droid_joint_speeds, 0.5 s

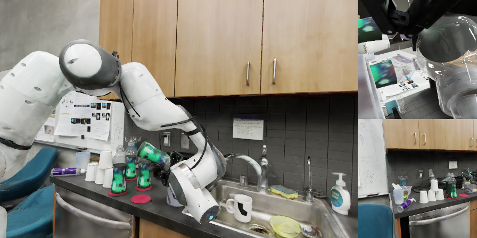R joints -50 30 1 -119 87 72 144, 528 -190 311, 60 76 23, 17 -41 90, 69. Camera -163 -563 499, 91 41 0, 41 -91 4

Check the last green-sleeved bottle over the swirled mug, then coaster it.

[0.00, 0.02, 0.02, -0.02, 0.02, -0.02, 0.02, 0.66]
